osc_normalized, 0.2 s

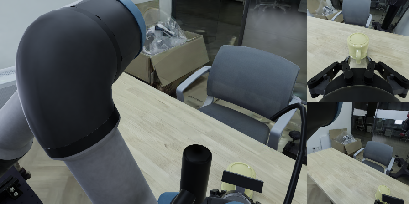R 556 -360 52, 72 27 -64, 36 -93 0, 55. Camera 37 -528 689, 61 58 -54, 69 -73 0

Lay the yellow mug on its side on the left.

[0.000, 0.000, 0.000, 0.000, 0.000, 0.000, -0.20]
